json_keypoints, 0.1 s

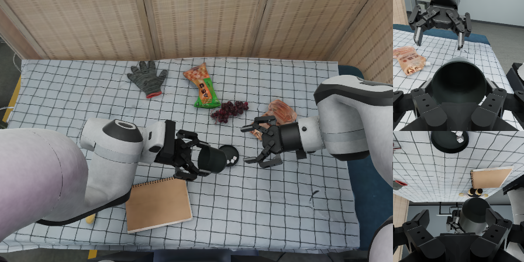R 402 -149 176, -4 89 -46, -100 -5 -2, 85. L 355 -39 174, -4 -89 -45, -99 -2 13, 72. Camera 154 -18 874, 38 1 -93, 4 -100 0
{"right": {"points": [406.7, -255.4, 231.5, 454.1, -146.3, 176.7, 349.6, -152.0, 175.1]}, "left": {"points": [359.6, 68.1, 227.2, 308.8, -40.1, 179.7, 400.2, -38.2, 167.4]}}

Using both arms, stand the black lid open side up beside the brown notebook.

{"right": {"points": [406.9, -232.5, 253.2, 455.2, -149.1, 164.6, 350.7, -154.4, 164.5]}, "left": {"points": [338.4, 30.9, 263.5, 300.3, -43.2, 173.3, 351.5, -39.2, 163.5]}}
